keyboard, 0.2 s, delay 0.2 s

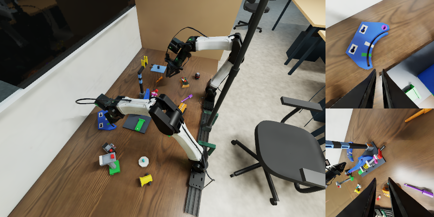R 40 600 750, -50 85 -17, 70 52 49, 25. L -277 689 479, -29 86 42, 77 -5 64, 13. Camera 782, 0 79 62, 100 0 0

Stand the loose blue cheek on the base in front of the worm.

R> d11 r8 w3 i6 q5 L> a4 f14 w5 x1
